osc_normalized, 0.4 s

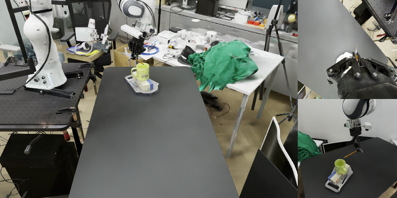R 464 76 278, -29 -10 -95, -70 70 14, 8. Camera 517 -1199 876, 3 82 -58, 100 -3 0

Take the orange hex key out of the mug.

[0.002, -0.289, -0.128, 0.280, -0.025, -0.093, 1.00]
